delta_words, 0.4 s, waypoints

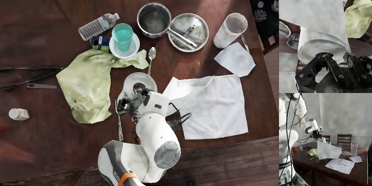R -29 910 158, -27 77 58, -90 0 -43, 32. Camera 1195, 0 99 17, 100 0 0

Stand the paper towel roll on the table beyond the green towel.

R up 159 near 1 tipaway 0 close 32
